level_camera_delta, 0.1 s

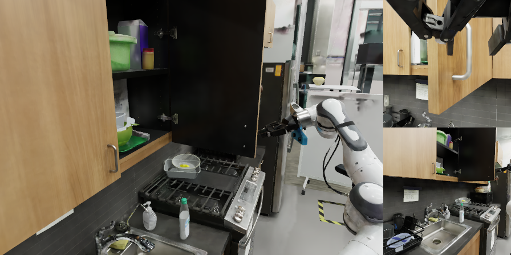R 327 346 1101, -93 37 1, 2 3 100, 50. Camera 951, 0 28 96, 100 0 0

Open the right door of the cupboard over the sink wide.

R495496506503497503499
